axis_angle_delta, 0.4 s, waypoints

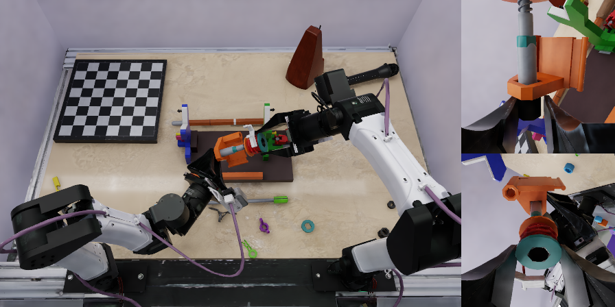R 254 -85 234, 12 71 -69, -87 -26 -42, 46. L 249 32 171, 83 -56 7, -25 -48 -84, 25. Camera -165 -13 957, 48 1 -88, 0 -100 -1

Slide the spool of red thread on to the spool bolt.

right position: 0.2 1.1 -0.5; rotation: 0.94 0.17 -0.28 1.2; gripper: 3.4
left position: 0.0 0.0 0.0; rotation: -0.96 -0.29 0.00 0.1; gripper: 1.3
